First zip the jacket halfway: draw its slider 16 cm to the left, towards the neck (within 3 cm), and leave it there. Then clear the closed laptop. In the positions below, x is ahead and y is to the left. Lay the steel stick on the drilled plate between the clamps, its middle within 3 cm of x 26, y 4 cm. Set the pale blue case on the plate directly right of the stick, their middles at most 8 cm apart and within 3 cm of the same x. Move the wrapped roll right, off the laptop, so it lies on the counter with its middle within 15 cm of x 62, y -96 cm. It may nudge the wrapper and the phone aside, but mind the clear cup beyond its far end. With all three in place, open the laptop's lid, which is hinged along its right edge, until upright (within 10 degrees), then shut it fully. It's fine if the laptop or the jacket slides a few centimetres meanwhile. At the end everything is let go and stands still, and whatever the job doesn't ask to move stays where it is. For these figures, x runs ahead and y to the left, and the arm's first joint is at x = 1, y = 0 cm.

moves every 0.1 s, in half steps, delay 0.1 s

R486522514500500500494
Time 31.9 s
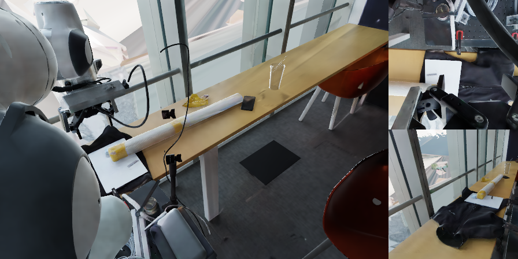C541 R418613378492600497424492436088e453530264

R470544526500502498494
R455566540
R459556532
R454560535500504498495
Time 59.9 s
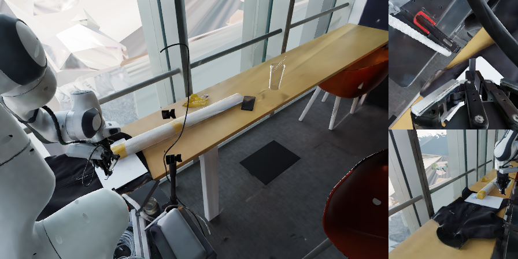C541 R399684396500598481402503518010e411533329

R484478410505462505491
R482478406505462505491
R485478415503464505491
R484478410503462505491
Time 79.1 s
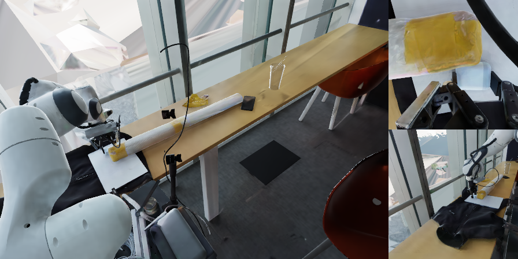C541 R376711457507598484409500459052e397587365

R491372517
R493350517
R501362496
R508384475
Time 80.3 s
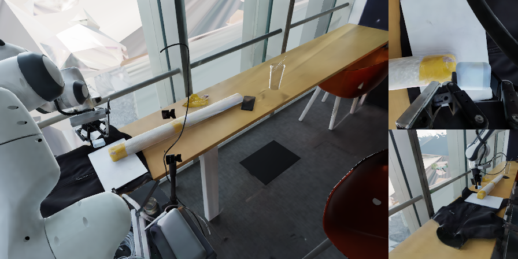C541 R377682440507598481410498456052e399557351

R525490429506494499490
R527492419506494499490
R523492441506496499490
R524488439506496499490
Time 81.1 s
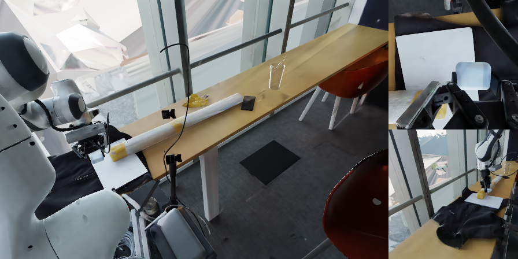C541 R383683416509598481412498452052e403543339

R521488441506498499490
R525488431506498499490
R520488452506500499490
R518486450506500499490
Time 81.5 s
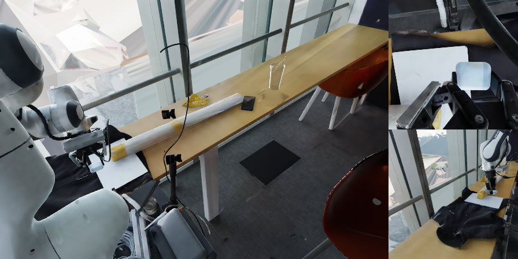C541 R385683404509598480414498449052e405537333

R518486446508500499490
R520488434509500497490
R515488454509502497490
R514486452508502499490
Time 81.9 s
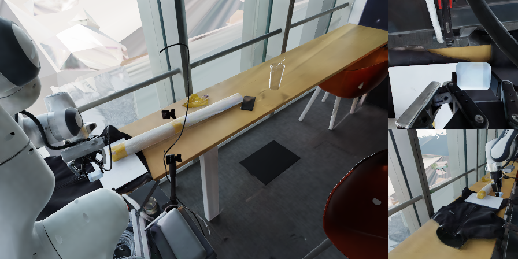C541 R388683393510597480415498447052e409533328

R514486450508502499490
R518486438508502499490
R513486457508504499490
R511484453508504501490
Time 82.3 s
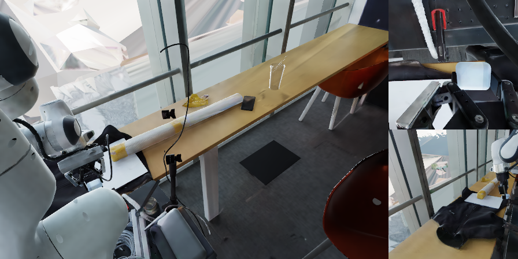C541 R391683381511597480417498445052e412530322

R512484451508504501490
R515486440508504501490
R508486461508504501490
R509486457508504501490
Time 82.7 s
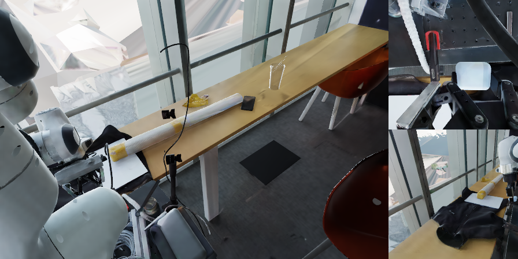C541 R393683370512597480418498443052e417527317

R507486453508504501490
R509490443508504501490
R509504439508504501490
R509518439508504503490
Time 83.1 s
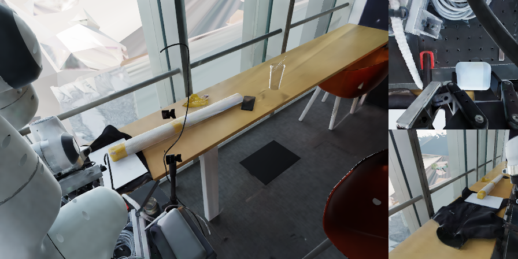C541 R396683359513597480419499442052e422525312

R503522456508504503490
R499534478508504501490
R494540497508506501490
R492544511508506501490
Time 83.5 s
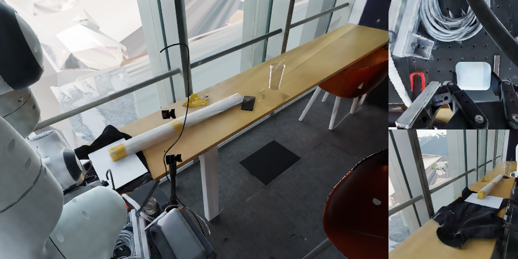C541 R399687348512597481420498441052e423524310

R491546517506508499490
R493544519504506499490
R492538523
R492534527
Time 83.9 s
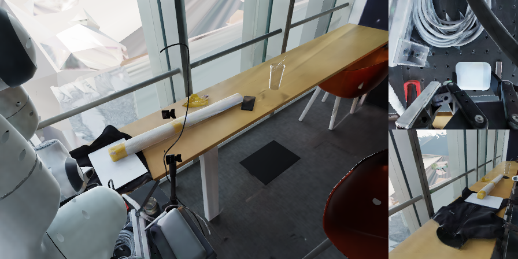C541 R400692345512597481418499442052e418525313

R489530529
R489528531
R489526533
R489524535
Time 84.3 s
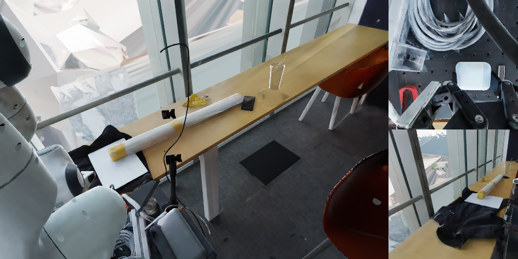C541 R400696344512597481419499442052e414527316

R490520537
R490514539
R490510541504504501490
R487508543506504503490
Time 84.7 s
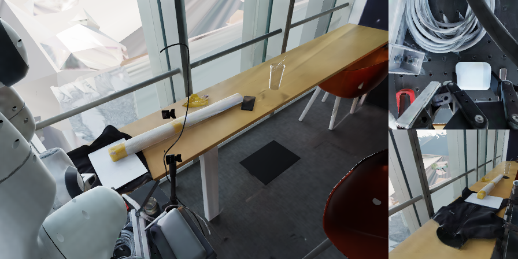C541 R401698343513597481419499442052e411528318

R487508543506504503490
R488508541504504501490
R491508533
R494506523
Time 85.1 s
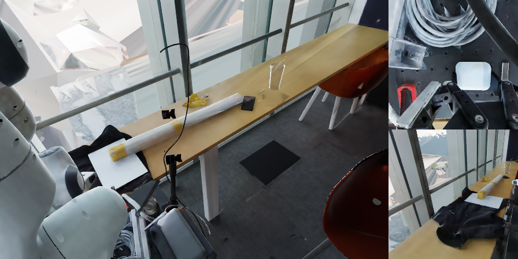C541 R400698346512598483418500443052e411529319

R498504512
R501502504
hold
R503496496
